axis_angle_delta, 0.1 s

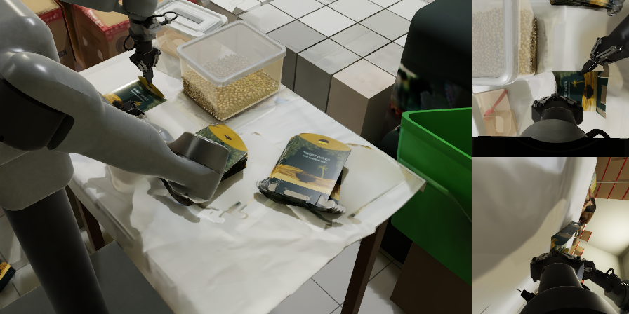R 399 276 8, 49 71 -50, -8 61 79, 0. L 487 346 25, 0 0 -100, -100 -3 0, 1. Camera -142 -837 1033, 45 54 -71, 77 -64 0

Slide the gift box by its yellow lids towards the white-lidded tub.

right position: -0.7 -2.5 0.7; rotation: -0.79 0.61 -0.01 2.8
left gripper: 0.0
